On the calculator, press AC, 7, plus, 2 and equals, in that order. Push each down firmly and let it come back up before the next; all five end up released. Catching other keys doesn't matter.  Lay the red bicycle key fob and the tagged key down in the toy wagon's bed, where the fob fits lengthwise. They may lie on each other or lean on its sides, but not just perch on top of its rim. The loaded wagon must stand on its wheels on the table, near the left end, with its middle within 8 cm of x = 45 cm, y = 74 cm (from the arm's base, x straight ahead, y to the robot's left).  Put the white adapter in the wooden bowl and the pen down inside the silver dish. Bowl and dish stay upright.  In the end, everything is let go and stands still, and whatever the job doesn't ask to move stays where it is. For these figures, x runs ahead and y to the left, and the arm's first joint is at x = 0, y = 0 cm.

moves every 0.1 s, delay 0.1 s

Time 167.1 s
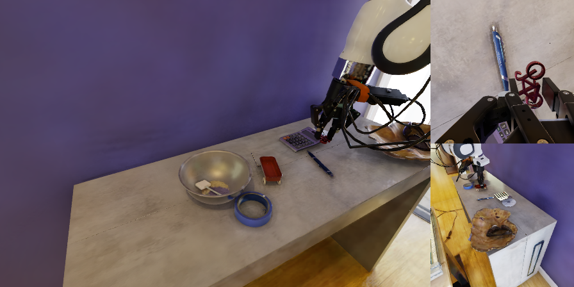C532 R576584391487599501401487497033e649437344

R420496483499500490490
R423497485500500490490
R426498487501500490490
R444511494502501491490
R461523500502501492490
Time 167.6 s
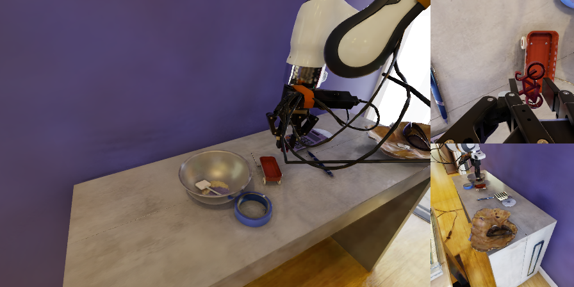C532 R545584381493600498400493495033e634446344

R482528507502501493490
R496527511503501494490
R503519512503501495490
R504509511504501496490
R503499509504501497490
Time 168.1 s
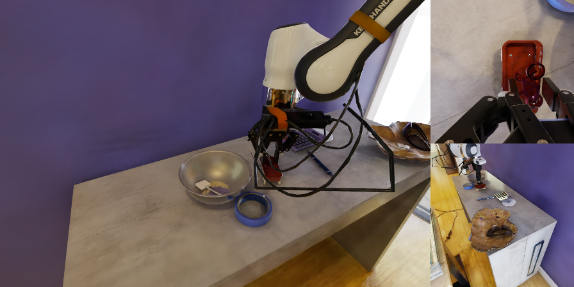C532 R537597379497600496400497495033e623457346

R503493508504501498490
R503490508504501498490
R504489508504501498490
R504489507504501498490
R505489507504501498490
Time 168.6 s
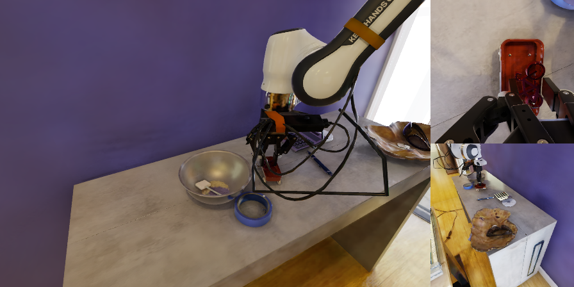C532 R537598380498600497400497496033e622458347

R505490505503501498490
R505491502
R505492500
R506493499
R506496498
